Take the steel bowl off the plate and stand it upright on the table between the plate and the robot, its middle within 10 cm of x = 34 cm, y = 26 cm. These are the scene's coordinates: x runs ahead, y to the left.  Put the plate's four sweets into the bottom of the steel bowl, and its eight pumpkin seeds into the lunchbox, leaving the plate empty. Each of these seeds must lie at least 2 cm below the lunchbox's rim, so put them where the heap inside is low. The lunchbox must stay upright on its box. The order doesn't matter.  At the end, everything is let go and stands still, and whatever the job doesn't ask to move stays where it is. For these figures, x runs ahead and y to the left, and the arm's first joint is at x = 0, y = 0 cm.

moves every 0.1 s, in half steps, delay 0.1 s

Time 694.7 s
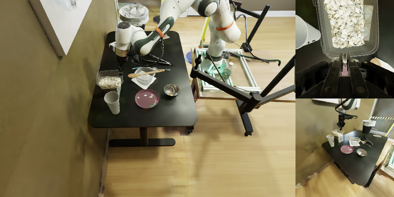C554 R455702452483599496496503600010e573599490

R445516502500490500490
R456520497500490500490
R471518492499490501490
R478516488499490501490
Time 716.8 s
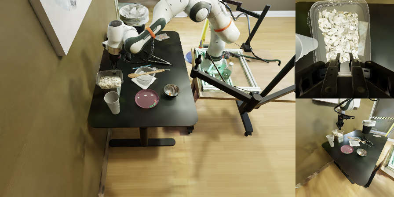C554 R448701456485599494495505600020e568605492

R605500501502508496500
R605510501500508497500
R612518500501508499500
R592514502500506500500
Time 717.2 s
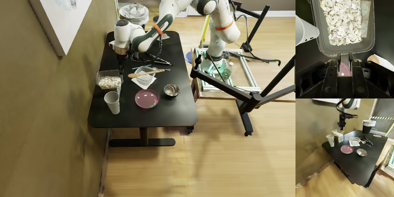C554 R459702454488599495499505600020e574597492

R590520503501506501500
R592526505501508501500
R600536505501508501500
R582528506501506501500
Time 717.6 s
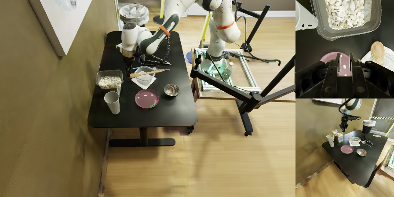C554 R470706453490599495502505600020e579592493

R579536506501506501500
R578542507501508501500
R582552506501508501500
R568540505500506503500
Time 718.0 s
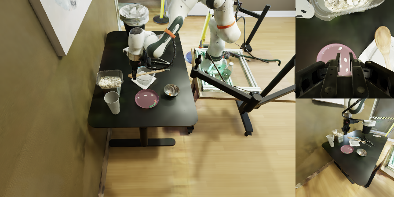C554 R480712452492600495506505600020e582590492

R568542505500506503500
R571544505500508503500
R579552503501508501500
R566540504501506501500
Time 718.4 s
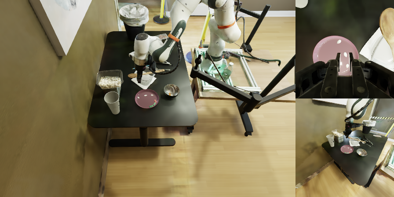C554 R489721452493600496509505599020e583589491

R568542502501506501500
R566546504500508503500
R571556502500508500500
R558546503500506503500
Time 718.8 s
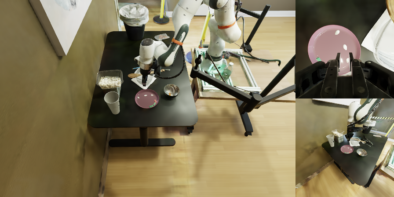C554 R498728451495600496512504599020e584589490

R551556502499506501500
R545568502499508501500
R547580500500508500500
R538568500500506500500
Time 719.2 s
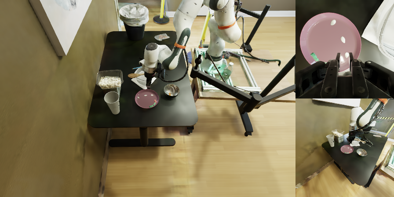C554 R505736451496600496516504599020e583591488

R528566498500506500500
R518560499499506501500
R513556499500506503500
R511552498500506503500
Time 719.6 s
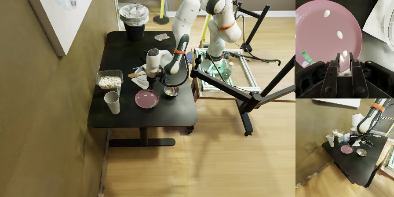C554 R509746451498600497518503598020e580595486

R507542496
R503534494
R499528496
R497526494498502504500
